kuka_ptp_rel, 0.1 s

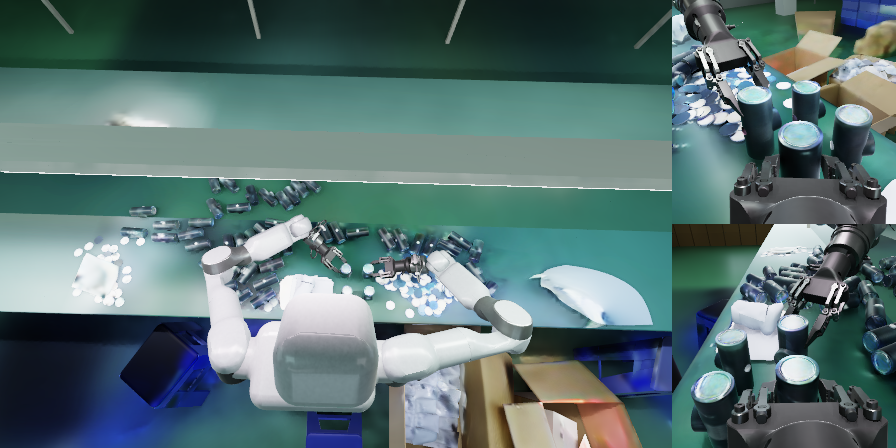R joints 11 13 -83 91 51 27 -54, 350 -198 111, -1 87 -50, 100 2 2, 47. L joints -1 -63 60 -73 -35 -11 66, 351 -87 98, -49 -71 -51, -82 58 -2, 47. Camera 39 -47 1330, 40 0 -92, 3 -100 1

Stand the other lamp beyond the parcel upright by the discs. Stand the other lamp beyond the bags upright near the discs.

R: PTP_REL {A1 -0.65, A2 0.43, A3 -0.25, A4 -0.58, A5 0.21, A6 0.38, A7 0.20}
R: GRIP(1.8)
L: PTP_REL {A1 0.62, A2 -0.48, A3 0.01, A4 0.86, A5 -0.02, A6 -0.45, A7 0.02}
L: GRIP(3.0)
